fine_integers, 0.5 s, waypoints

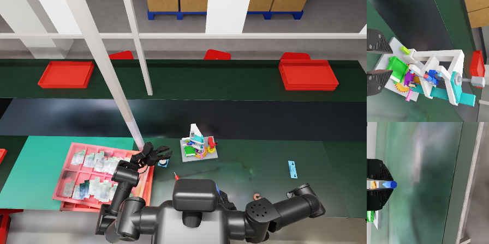R 200 -167 60, 74 17 -65, -22 97 0, 12. L 422 138 172, 54 -65 -54, -77 -64 0, 28. Camera -89 12 1319, 53 3 -85, 3 -100 -2
20037,-16738,5991,-2560,22611,1151,1197,42185,13836,17232,22137,-10352,12130,2819

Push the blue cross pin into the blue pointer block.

21214,-15985,7351,-2249,22568,1696,0,42182,13837,17220,22138,-10343,12131,2864
